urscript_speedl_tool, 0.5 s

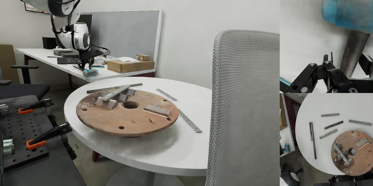R -377 273 1169, 0 94 34, -66 26 -70, 47. Camera 298, 3 34 94, 100 -9 0

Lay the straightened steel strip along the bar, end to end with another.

speedl(in_tool([-0.017, -0.035, -0.175, 0.00, 0.01, 0.04]), a=5)
rq_move(114)
